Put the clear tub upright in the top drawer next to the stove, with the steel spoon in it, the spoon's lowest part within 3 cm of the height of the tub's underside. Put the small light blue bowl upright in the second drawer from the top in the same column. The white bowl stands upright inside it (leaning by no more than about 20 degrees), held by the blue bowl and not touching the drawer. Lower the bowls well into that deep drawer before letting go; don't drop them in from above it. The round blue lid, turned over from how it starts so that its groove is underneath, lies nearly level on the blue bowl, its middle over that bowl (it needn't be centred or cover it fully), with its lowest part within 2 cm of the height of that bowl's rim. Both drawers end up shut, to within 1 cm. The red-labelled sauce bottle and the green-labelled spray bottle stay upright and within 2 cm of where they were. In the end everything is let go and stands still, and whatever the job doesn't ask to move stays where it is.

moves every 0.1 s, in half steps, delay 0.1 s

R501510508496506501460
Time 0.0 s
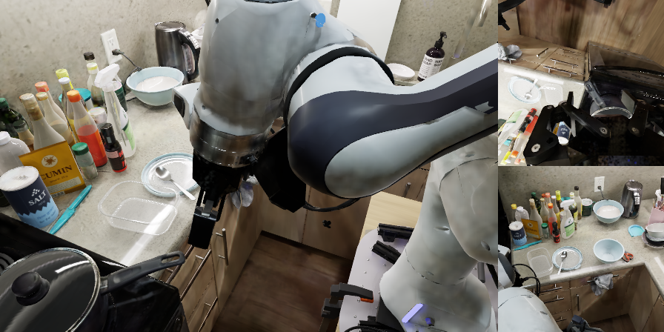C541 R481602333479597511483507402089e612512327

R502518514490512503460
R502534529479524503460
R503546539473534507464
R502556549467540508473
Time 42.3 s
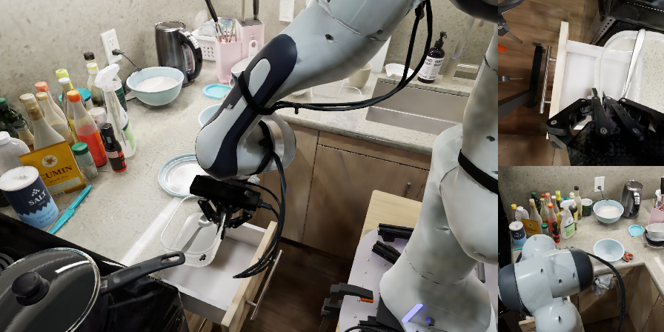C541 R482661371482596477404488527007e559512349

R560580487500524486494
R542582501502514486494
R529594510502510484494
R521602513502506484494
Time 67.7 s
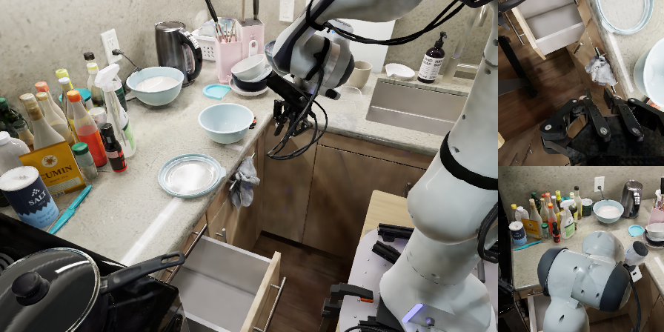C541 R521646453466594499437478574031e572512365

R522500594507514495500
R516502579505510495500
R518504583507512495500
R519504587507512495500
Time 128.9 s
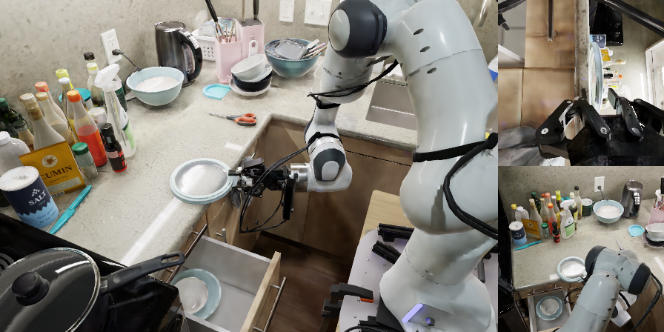C541 R482667430400500497500400500045e561550408

hold
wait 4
R524500499
R548500500
R562494502507494493500
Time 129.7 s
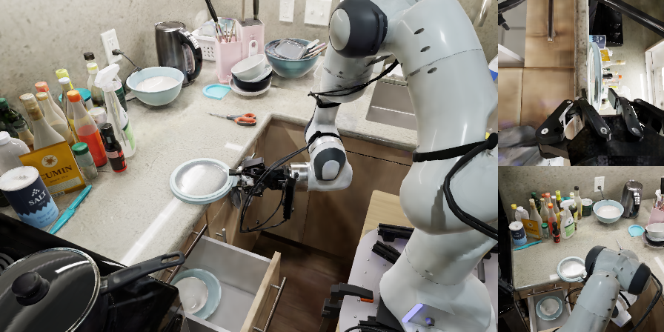C541 R484667430400501496499400500045e561549408

R566486502514488486500
R546476500523480479500
R525470497530476472500
R507470493535472466500
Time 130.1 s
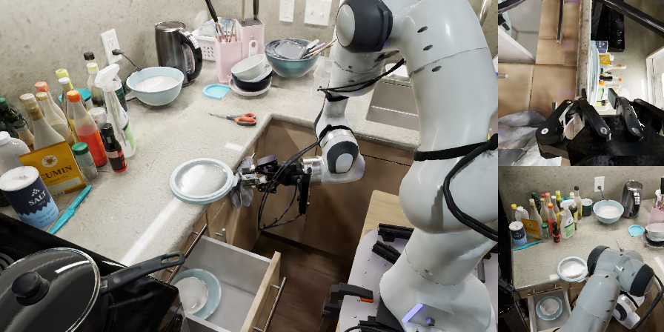C541 R493666432401509488492401492045e563544406

R498472488535470464500
R494474485535468462500
R498476488535468462500
R501480490533470462500
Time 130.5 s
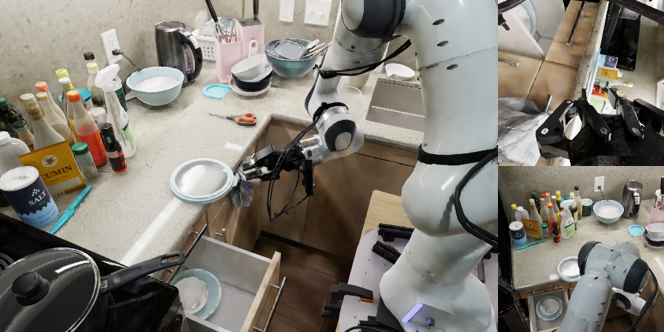C541 R493662431406525477480405475045e562536398

R503480492533472464500
R501486492533472464515
R499490492531472464515
R497496492531472464512
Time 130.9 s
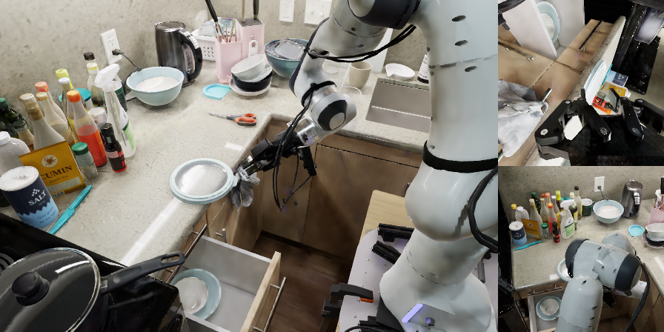C541 R493659431417546469471416455053e561528389

R495500493533472464500
R493504495533472466500
R492504497533472466500
R490506499533472466500
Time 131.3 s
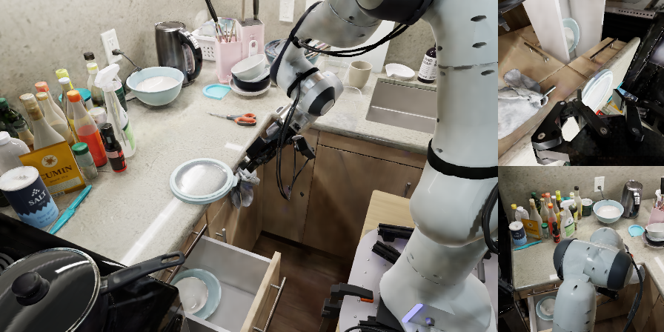C541 R493659430432565466466430437061e559523382

R490504501533472466500
R490504501533472466500
R488502502532472468500
R488502502532472468500
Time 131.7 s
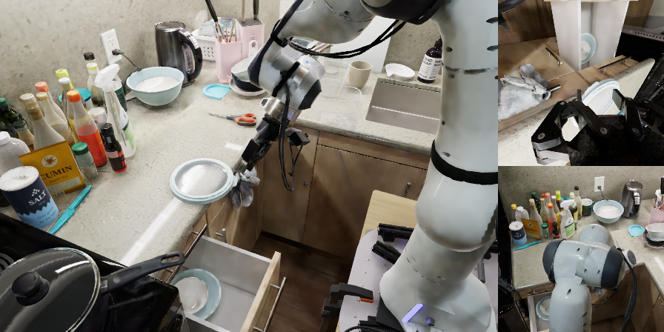C541 R493660429450581468467448421061e557520376

R487504504532472468500
R488504502532472468500
R488504502532472468500
R488502502532472470500
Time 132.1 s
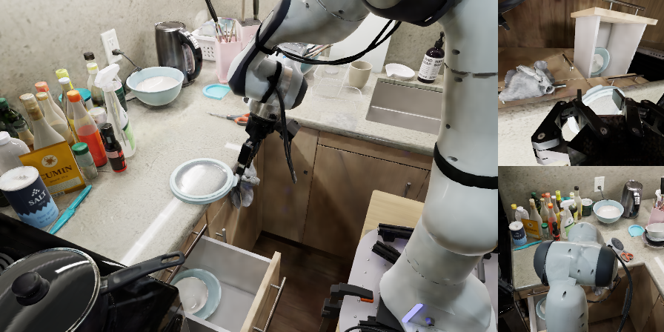C541 R492660430470592476473468409061e555519371

R488502500532472470500
R488502500532474470500
R488502498532474472500
R488502497527478477500
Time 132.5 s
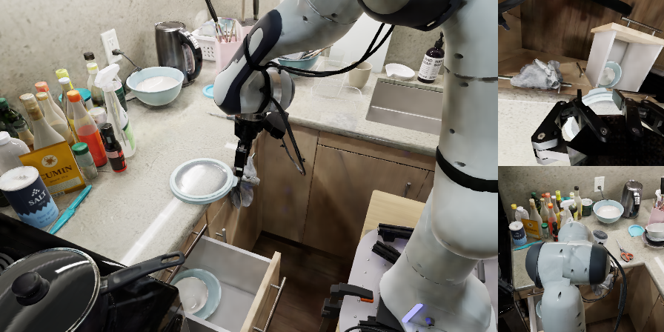C541 R491660431490599489484487402061e552519367

R490504497523482481500
R494504497514488488500
R496506499507494495500
R498506500
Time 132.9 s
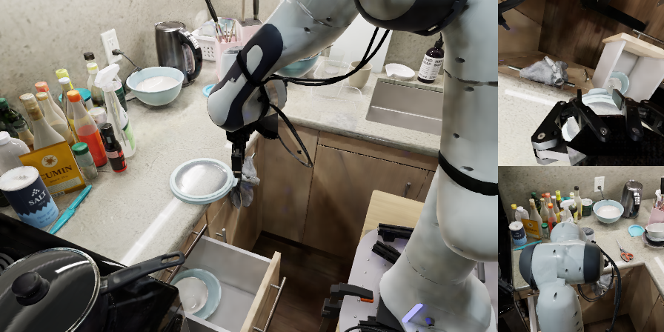C541 R490660430500600498494498400061e550519364

R498506500
R496506499
R494506497
R494506497
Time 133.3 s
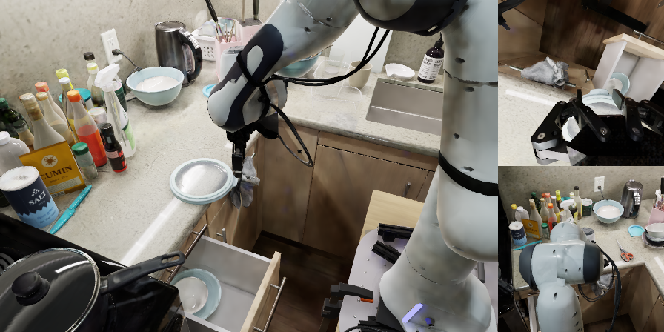C541 R491660431500600499493499400061e550519364

R496506498
R498506500
R500504502
R500504502
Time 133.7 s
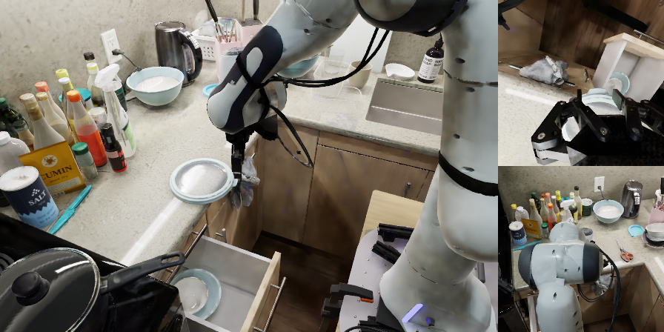C541 R490660430500600499494499400061e550519364

hold
hold
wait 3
R507514493500504500494
R514530486500508500494
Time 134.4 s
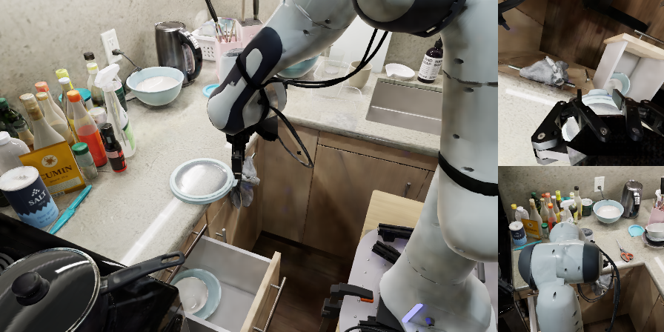C541 R490661430500600499494499400060e549519364

R518544482500510500495
R519554480500512500500
R508556483500510502500
R500556486500506502500
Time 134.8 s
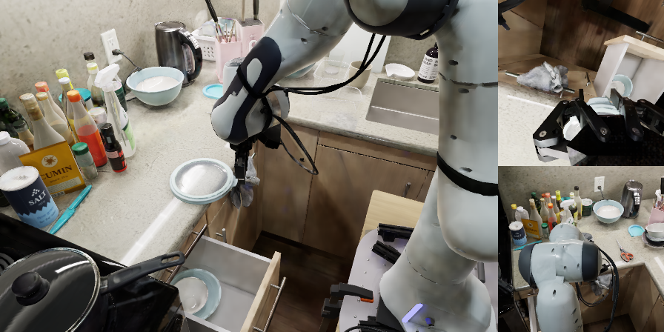C541 R494668429502600501490501400054e547521365

R485542490
R477530493
R466516496
R460506499496504503500
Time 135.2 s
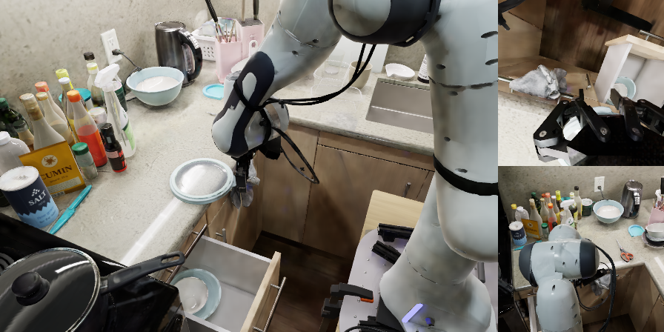C541 R493673428502600501490502401054e544523366

R464502499496504503500
R472502498496504503500
R482502496496504501489
R487502492496504501489
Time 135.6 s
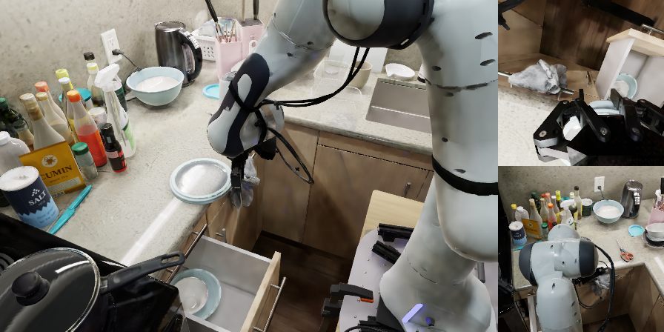C541 R490673429501600502490502401053e542524367

R485502492494504501492
R485502492494504501500
R485502494
R485502494
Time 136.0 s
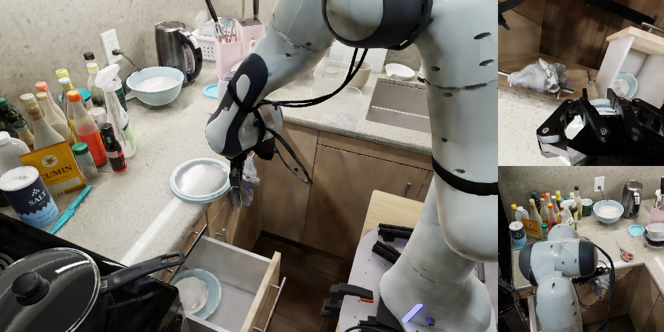C541 R489673429501600502489502401042e542525367

R485502494
R485500494
R487500494
R489500495
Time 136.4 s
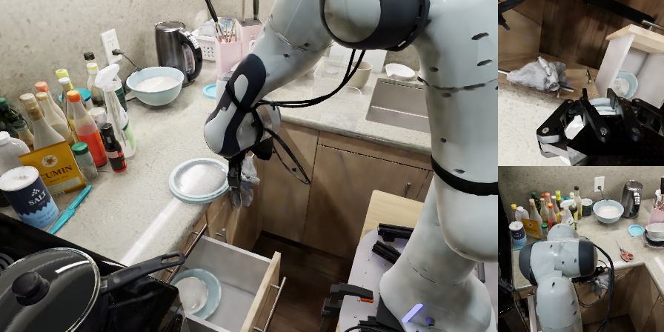C541 R488673429501600502489502401042e541525367

R491500493496502499460
R493502493496502499460
R493502493496502499460
R493502493
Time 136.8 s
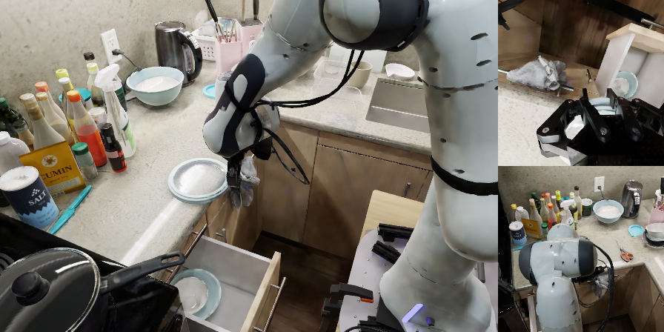C541 R487673429501600502489502401041e541525367

R495480493
R497458494
R499436496
R500418498
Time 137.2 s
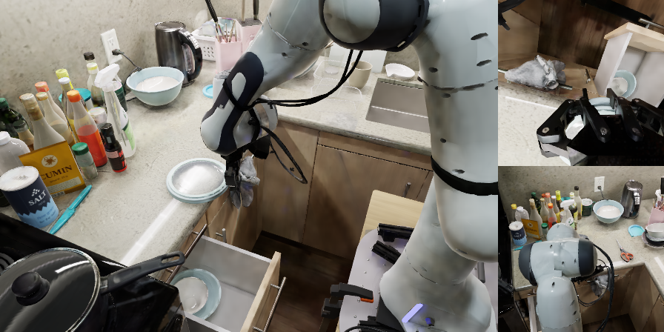C541 R486672429501600500488500401041e542525366

R506428499
R512448500
R516468500
R520484501
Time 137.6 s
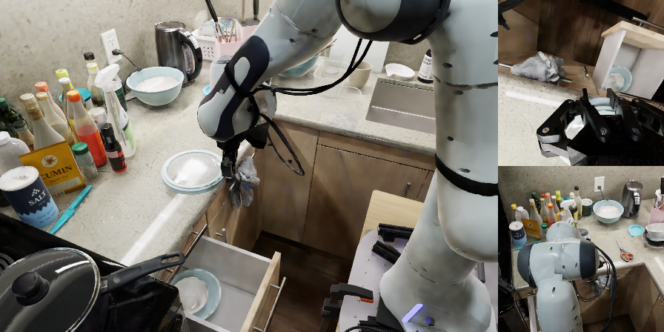C541 R484664428499600499487499401041e545522365

R520488501
R520488501
R516488498
R513488496
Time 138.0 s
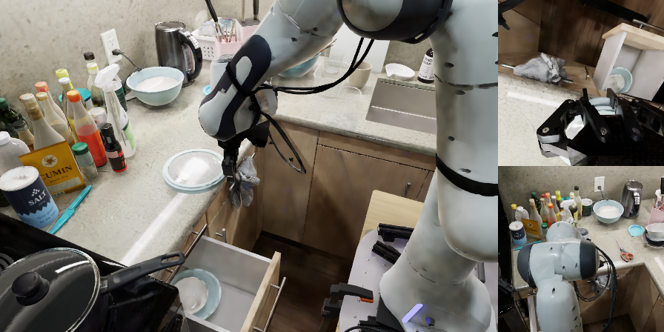C541 R485664429501600500488500401041e546521364

R507490495
R502494496
hold
hold
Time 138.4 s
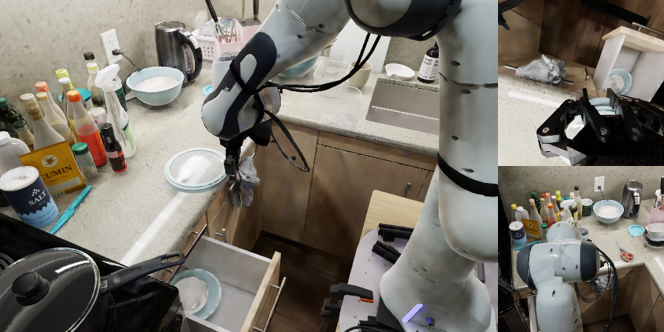C541 R487662428501600500488500401041e547520363

R500504502
R498504502
R498504502
R498504502
R498504502
R498504502
R498504502
R498504502
R498504502
R498504502
R498502504
R498502504
R496500503
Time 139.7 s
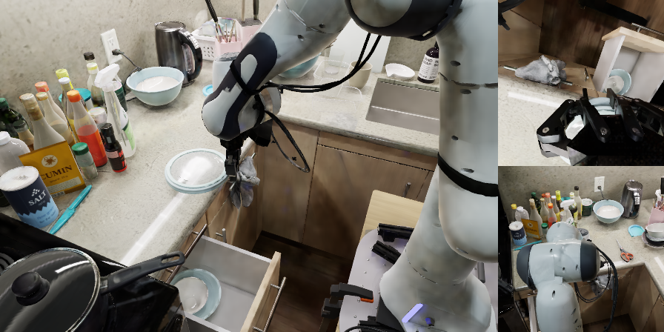C541 R487662428501600500488500401041e548520363

R496500503
R496500503
R512500485500502502490
R530500468500504502490
R551500446500508502490
R566496428500510502490
R575488419502510502490
R579482415501510504490
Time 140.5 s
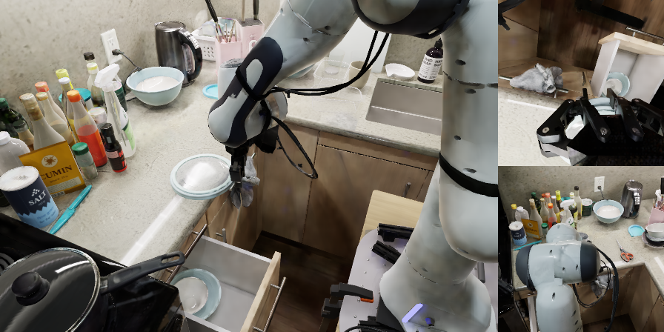C541 R493665421503600499484500401041e550518361

R582480412501510504490
R584480412501510506490
R565482430501508506490
R560484425501508504490
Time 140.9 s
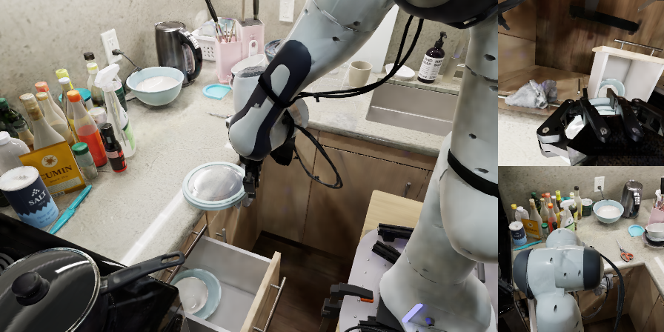C541 R502664412503600499479500402041e557514358

R557486418501510504490
R560488409499512504490
R548488425499508504490
R539488418500510502490
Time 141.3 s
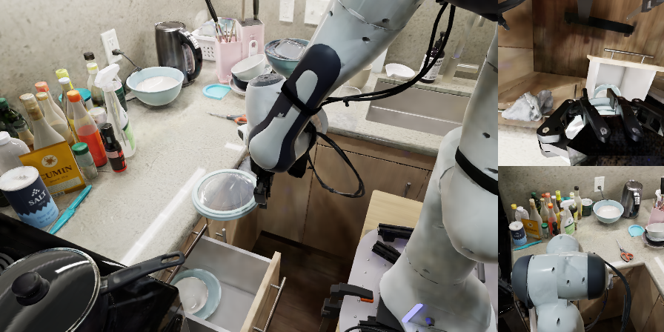C541 R509664402504600499474500403041e564511355

R529490411500512502490
R525492398500514500490
R519494414500510502490
R515500413498510500490
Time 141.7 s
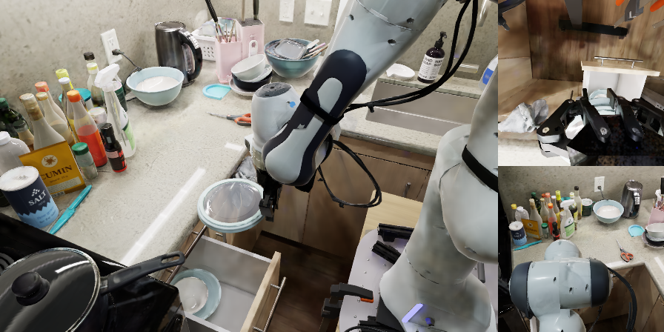C541 R513665390506600498468500405041e569509351

R511506411498510498490
R508512402497512496490
R508510420499510496490
R507526426497508494490
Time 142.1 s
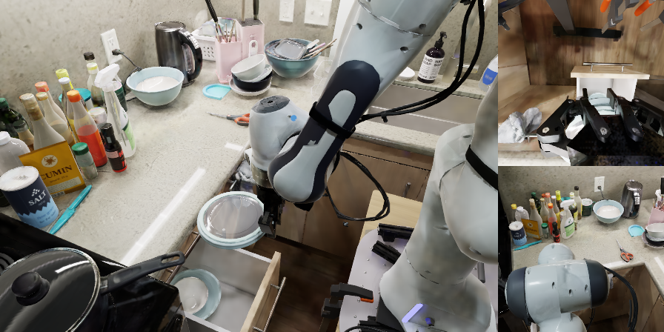C541 R513666378509600497463501407041e569509349

R509544433495508491490
R509562429494508487490
R507556444493506489490
R502568452493504489490
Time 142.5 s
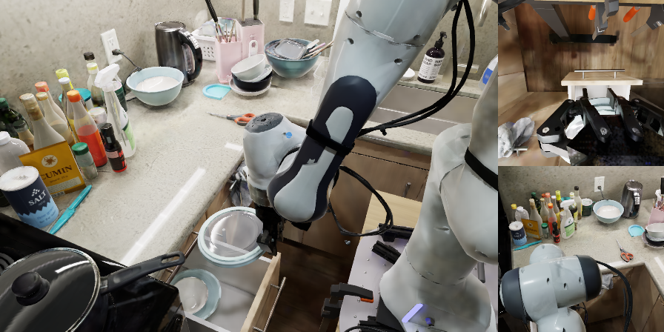C541 R514672369514599495460501408041e563510348

R497578461494504487490
R495590461492502487490
R496576469493500489490
R489584478493500491490
